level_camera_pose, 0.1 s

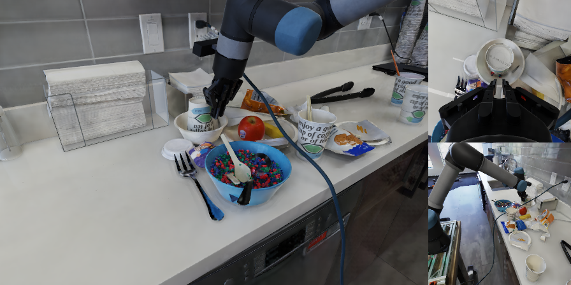R 10 259 622, -20 97 17, 65 0 76, 16. Camera 361, 0 50 87, 100 0 0
R503565406480597517565500576016

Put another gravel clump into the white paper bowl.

R504561405481597517565500576016
